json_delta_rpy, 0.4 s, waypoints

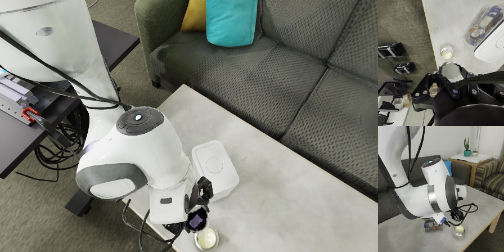R 633 -127 210, 35 -10 -93, 30 95 1, 63. Camera 665 -222 814, -25 46 -85, 88 48 0

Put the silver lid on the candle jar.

{"arm": {"position": {"x": 23.5, "y": -10.0, "z": -24.6}, "rotation": {"roll": -1.3, "pitch": -1.1, "yaw": 5.5}, "grip": 0.27}}
